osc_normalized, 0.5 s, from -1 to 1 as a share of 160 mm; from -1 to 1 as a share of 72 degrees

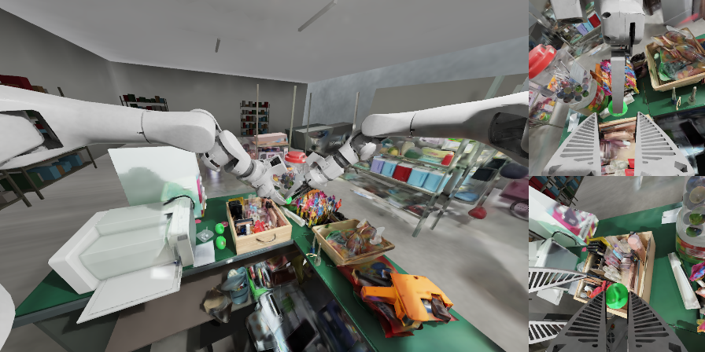R 608 -79 217, 16 62 -77, 53 -71 -46, 36. L 576 -34 247, 55 -50 -67, -84 -34 -43, 64. Base. Camera 53 24 566, 91 2 -41, 4 -100 4

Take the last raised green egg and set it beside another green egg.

[0.003, -0.012, -0.004, -0.002, 0.002, -0.001, 0.47, -0.011, -0.064, 0.013, -0.016, -0.013, -0.009, -0.06, 0.000, 0.000, 0.000]
